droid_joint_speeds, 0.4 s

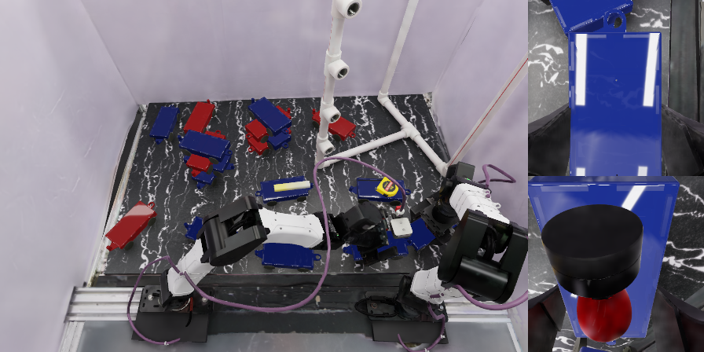R joints -24 82 44 -43 6 36, 207 -393 42, 10 -17 -98, -87 -50 0, 71. L joints -73 126 85 8 9 7, 154 -257 61, 9 -83 -54, -99 -10 0, 71. Camera -175 15 939, 53 6 -84, 4 -100 -5

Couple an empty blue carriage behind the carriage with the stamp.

[0.00, 0.00, 0.00, 0.01, 0.00, 0.01, 0.37, 0.02, 0.01, 0.08, -0.12, 0.00, 0.03, 0.37]
